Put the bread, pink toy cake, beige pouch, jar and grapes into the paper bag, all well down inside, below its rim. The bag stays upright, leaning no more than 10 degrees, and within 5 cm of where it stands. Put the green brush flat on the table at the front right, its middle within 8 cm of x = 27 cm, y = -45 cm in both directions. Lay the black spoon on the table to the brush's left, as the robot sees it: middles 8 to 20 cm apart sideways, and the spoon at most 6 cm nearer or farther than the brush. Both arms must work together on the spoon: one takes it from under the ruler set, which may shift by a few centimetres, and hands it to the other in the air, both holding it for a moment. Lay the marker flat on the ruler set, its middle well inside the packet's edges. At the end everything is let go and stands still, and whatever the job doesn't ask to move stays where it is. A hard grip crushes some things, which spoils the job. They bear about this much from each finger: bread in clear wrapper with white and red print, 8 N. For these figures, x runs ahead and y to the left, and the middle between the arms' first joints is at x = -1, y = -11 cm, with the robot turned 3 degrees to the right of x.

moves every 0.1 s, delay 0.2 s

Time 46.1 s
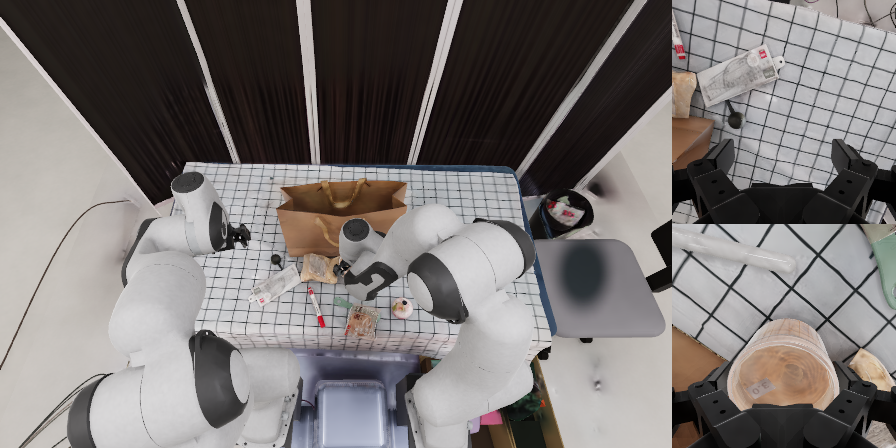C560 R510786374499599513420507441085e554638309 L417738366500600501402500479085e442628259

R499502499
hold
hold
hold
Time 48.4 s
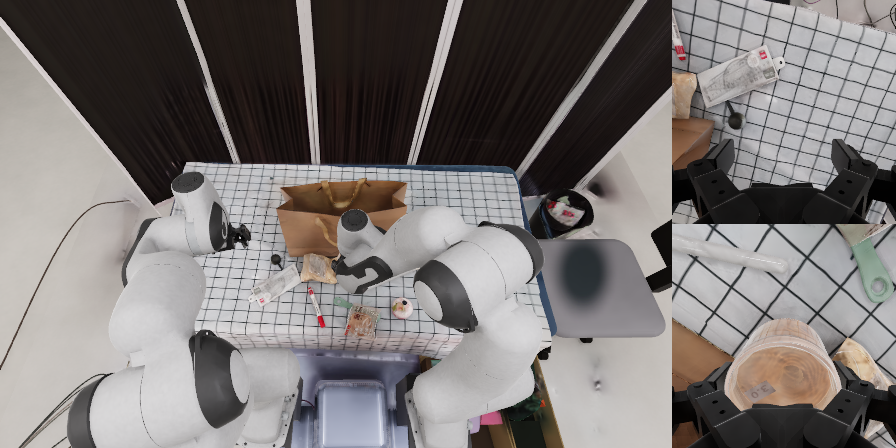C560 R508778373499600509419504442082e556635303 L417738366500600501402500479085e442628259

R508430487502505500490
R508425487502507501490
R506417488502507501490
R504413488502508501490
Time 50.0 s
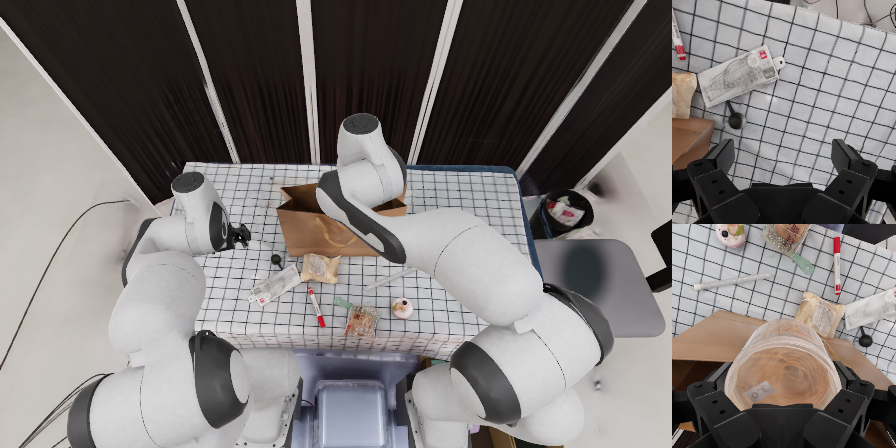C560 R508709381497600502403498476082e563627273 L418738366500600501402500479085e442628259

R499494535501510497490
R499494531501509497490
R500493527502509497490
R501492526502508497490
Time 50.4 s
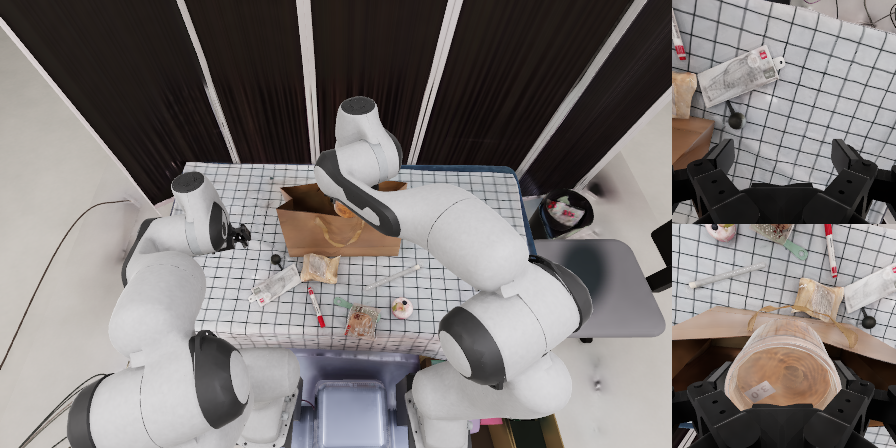C560 R507709391497600499401497486082e562628284 L418738366500600501402500479085e442628259

R502492524502507497490
R502492522502507497490
R503493521503507497490
R503493521503507497490
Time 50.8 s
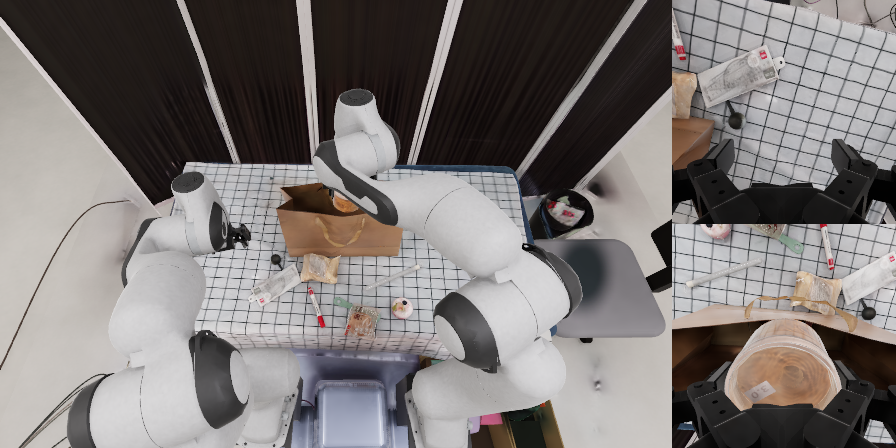C560 R506709395497600498401496490082e561629290 L418738366500600501402500479085e442628259

R503494520503506496490
R503494518503506496490
R503494515503505497490
R503493513503504497490
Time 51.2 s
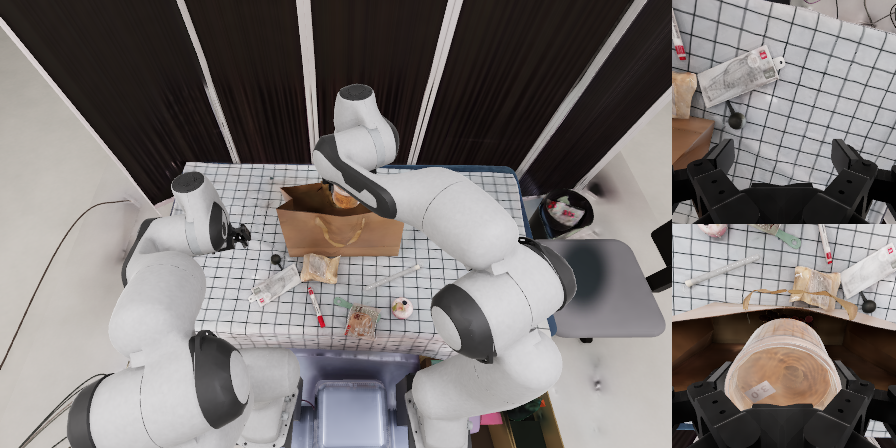C560 R506709399497600497400497494082e560630293 L418738366500600501402500479085e442628259

R504493511503504497490
R504493510503504497490
R504493509503504497490
R504493509504503497490
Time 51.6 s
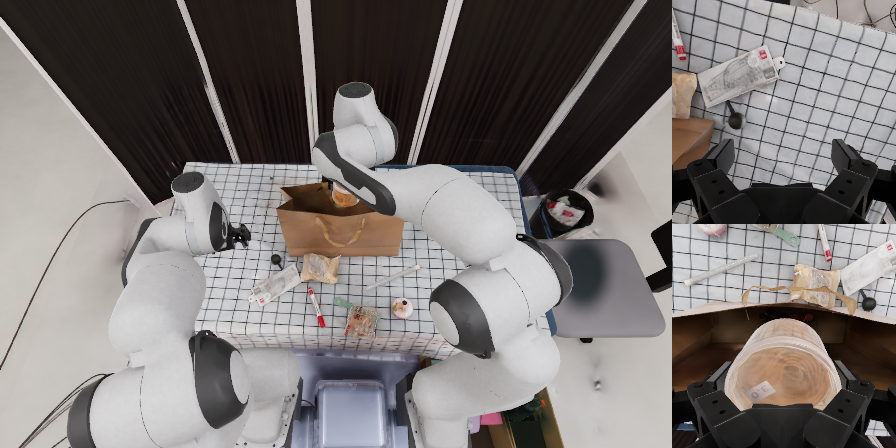C560 R505709399497600497400497495082e560631294 L418738366500600501402500479085e442628259

R503494507503503497490
R502496505502502498490
R500499502
hold
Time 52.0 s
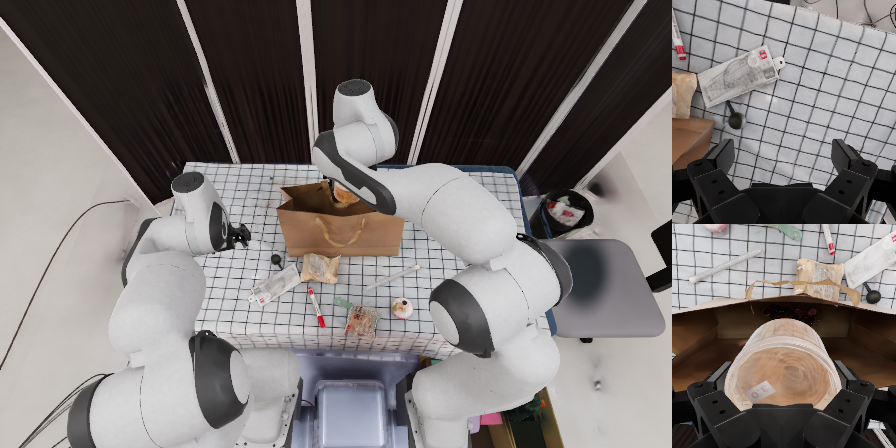C560 R507707402499600500400499498082e560631295 L418738366500600501402500479085e442628259

hold
hold
hold
hold
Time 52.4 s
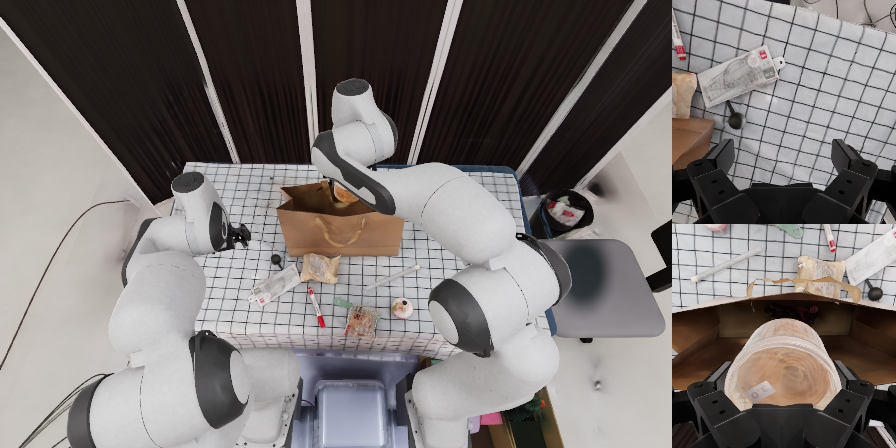C560 R506708402500600500400500498082e560631295 L418738366500600501402500479085e442628259

hold
R500512500
R500525500
R499539499
R499550500
R500554499
R500541499
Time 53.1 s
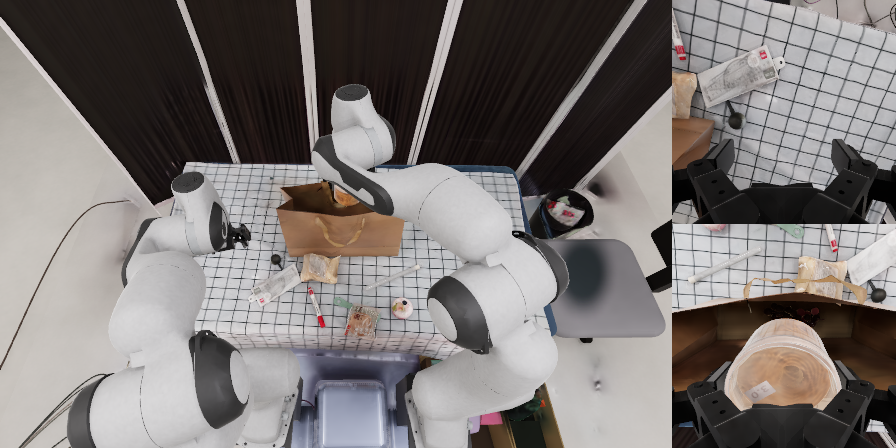C560 R506715402500600499400500498082e560631297 L418738366500600501402500479085e442628259

R501539499
R501539499
R501544499
R501536498
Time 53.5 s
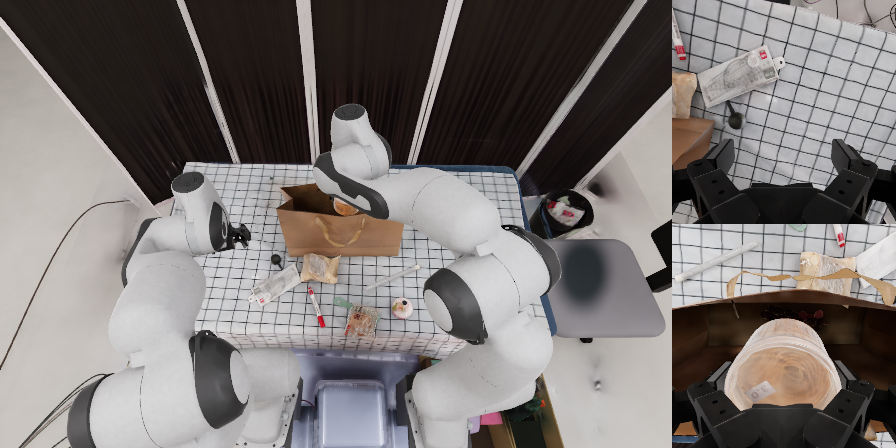C560 R506727402500600498400500498082e559633300 L418738366500600501402500479085e442628259

R501539498
R501541499
R501545499
R502536499
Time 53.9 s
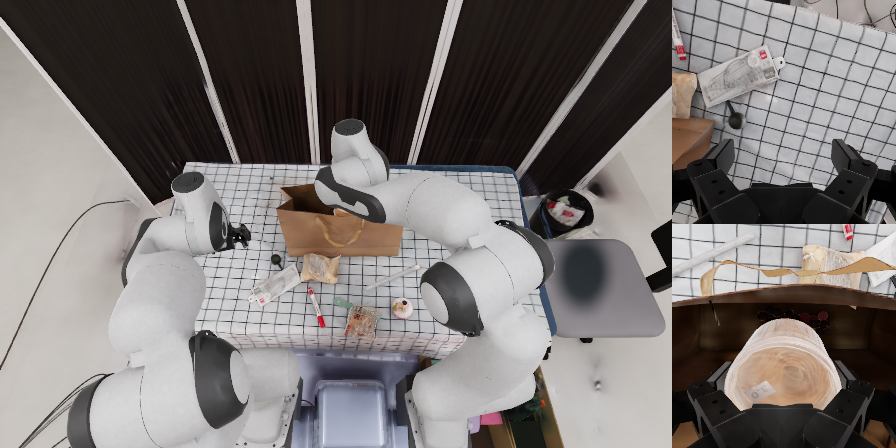C560 R506739402500600498400500497082e558635304 L418738366500600501402500479085e442628259

R502535499e491505506
R501531499e490504504
R500528498
R498525497
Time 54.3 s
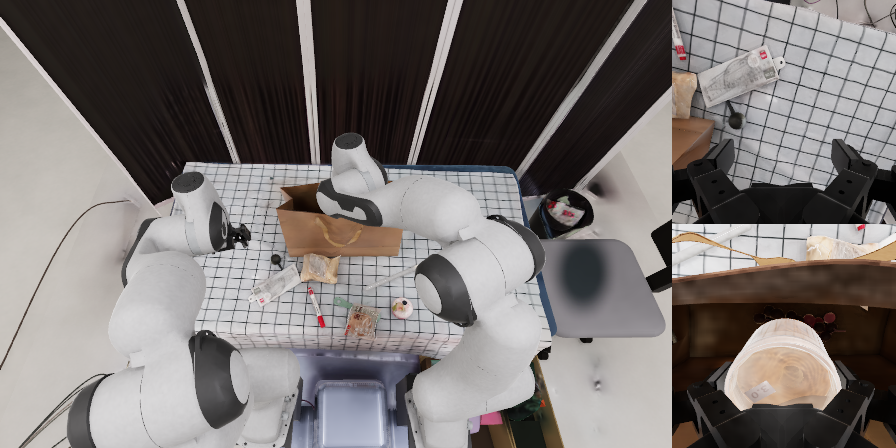C560 R506749402501600498400501498082e557636307 L418738366500600501402500479085e442628259

R499519497
R501516498
R501513498501501503490
R501512498e493500497
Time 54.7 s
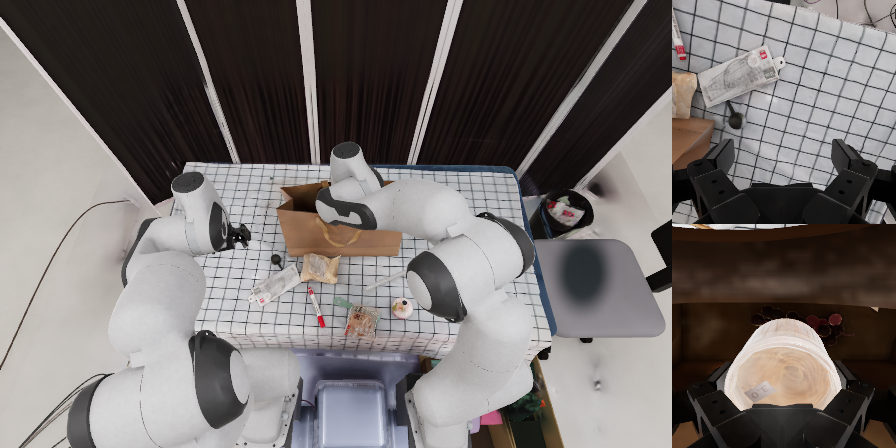C560 R506757402502600499400502497082e554638309 L418738366500600501402500479085e442628259

R500512498e491500496
R499512497501500503490
R498512496501499503490
R499510496501499504490
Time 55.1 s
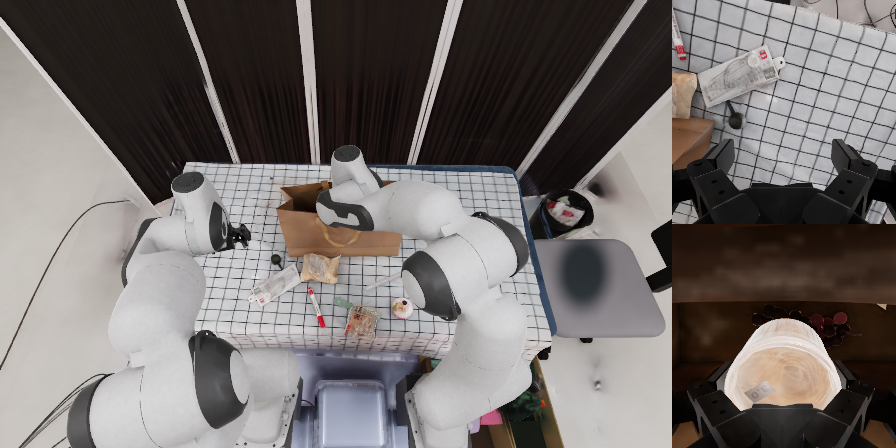C560 R506760402503600499400503498082e552639310 L418738366500600501402500479085e442628259

R500507497500500504490
R501504497500500504490
R500502497500500504490
R500501497501500504490
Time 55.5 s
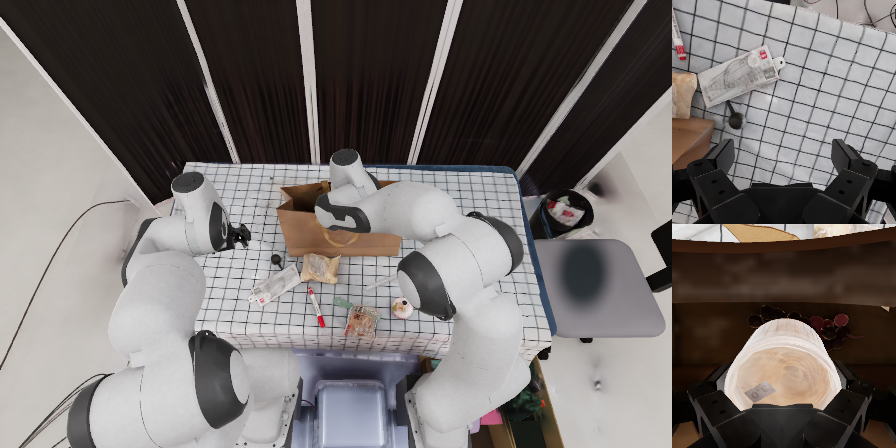C560 R506762402503600500400503498082e551640311 L418738366500600501402500479085e442628259

R499501497501500504490
R500501497500500503490
R501500496
R501498497
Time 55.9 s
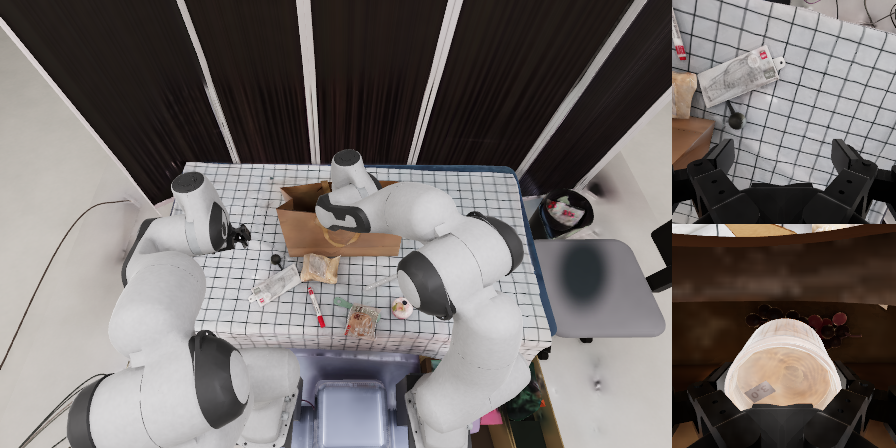C560 R506763402501600500400501498082e551640311 L418738366500600501402500479085e442628259

R501497498
R501497498
R501497499
R501498499
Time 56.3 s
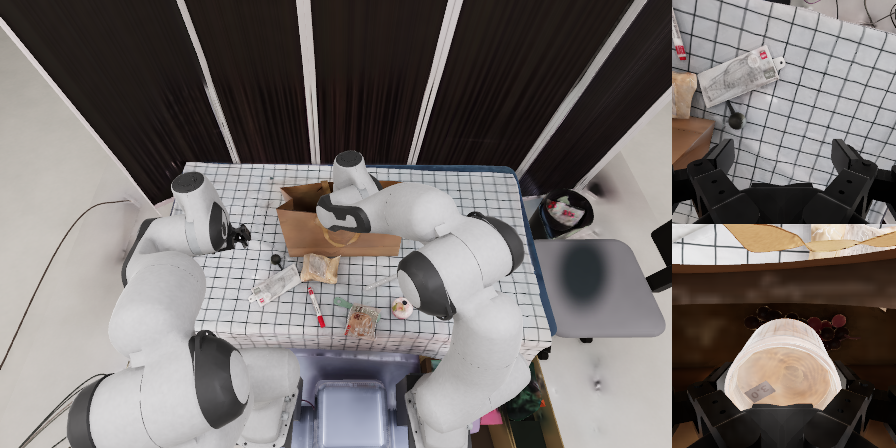C560 R506763402500600500400500498082e551640311 L418738366500600501402500479085e442628259

hold
hold
hold
hold
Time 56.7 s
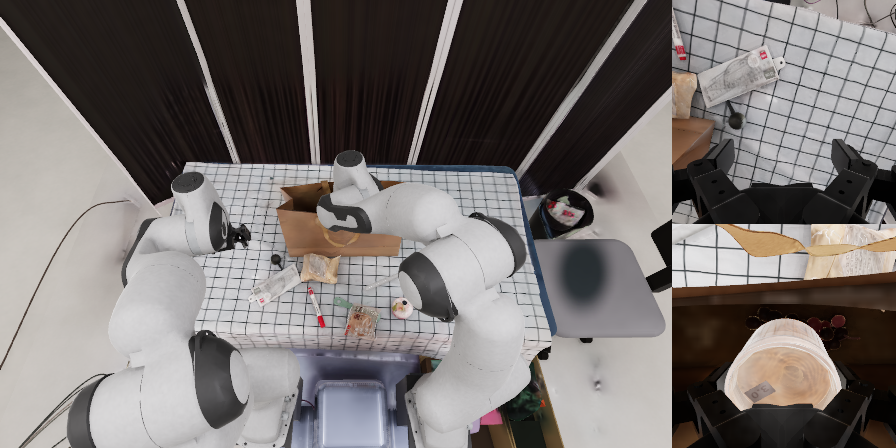C560 R506762401500600500400500498082e551639310 L418738366500600501402500479085e442628259

hold
R500500501500500500514
hold
hold
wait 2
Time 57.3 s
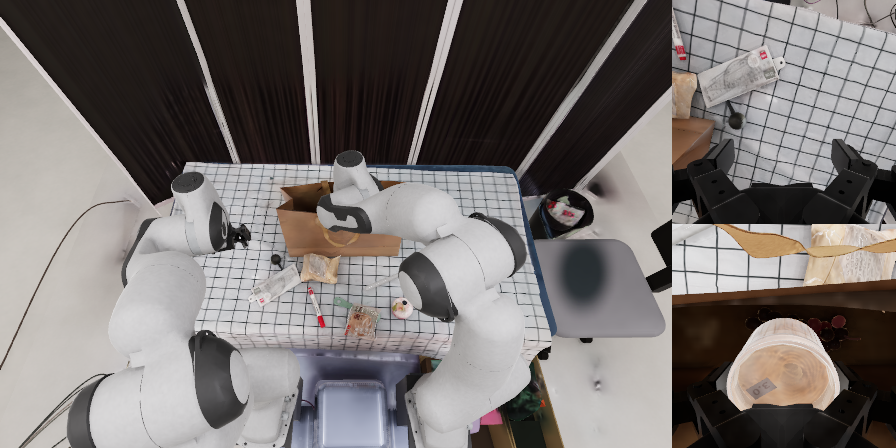C560 R506762401500600500400500498085e551639310 L418738366500600501402500479085e442628259

hold
hold
hold
hold
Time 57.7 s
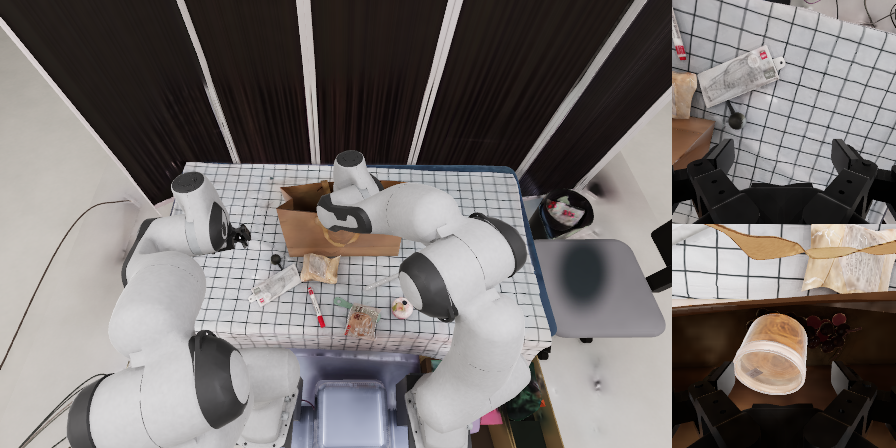C560 R506762402500600500400500498085e551639309 L418738366500600501402500479085e442628259

hold
R500488500
R499474500
R500459500 L503502500500497499500
R500449499 L506504500500495497500
R501444498 L509506501500493496500
R501456497 L508506501500494497500
R501458496 L511508502500491496500
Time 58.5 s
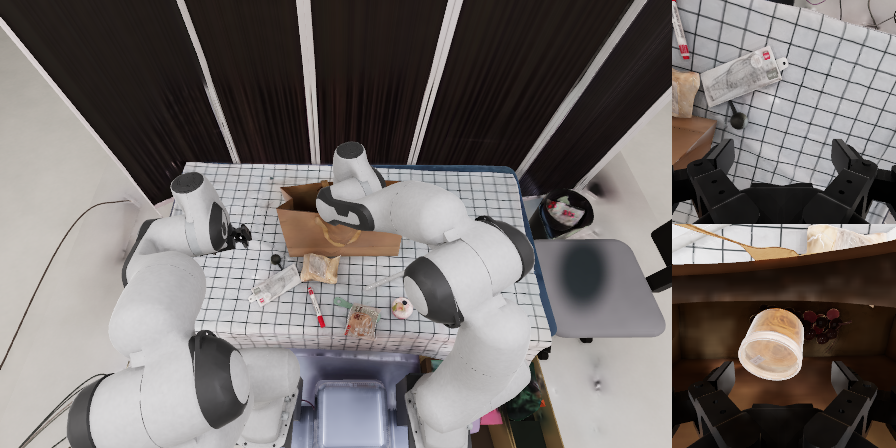C560 R506752402499600501400499498085e553637306 L419739366502600501403502476085e442628259

R501459496 L514511503499489494500
R501455497 L516513504499486493500
R501462498 L512512505499489495500
R502460497 L512514506499488495500
